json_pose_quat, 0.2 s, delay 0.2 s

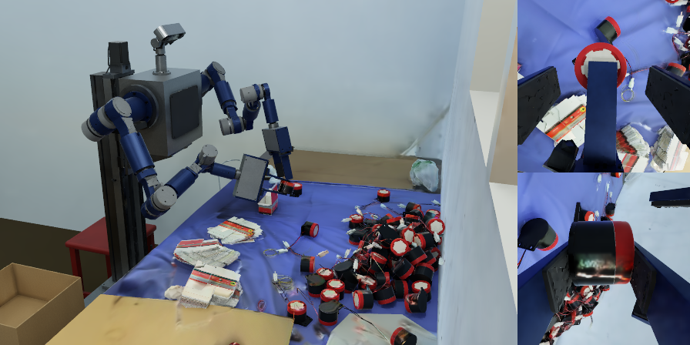R 481 -24 183, 82 48 -32, 14 38 91, 41. L 478 -14 225, 27 -10 -96, 59 -77 25, 74. Camera 982 -1680 868, -32 88 -34, 94 34 0
{"right": {"position": [0.481, -0.024, 0.183], "rotation": [0.351, 0.310, 0.752, 0.463], "gripper": 0.041}, "left": {"position": [0.478, -0.014, 0.225], "rotation": [0.093, 0.933, 0.329, 0.113], "gripper": 0.074}}

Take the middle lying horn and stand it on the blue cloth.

{"right": {"gripper": 0.036}, "left": {"position": [0.487, -0.016, 0.189], "rotation": [0.091, 0.933, 0.329, 0.112], "gripper": 0.073}}
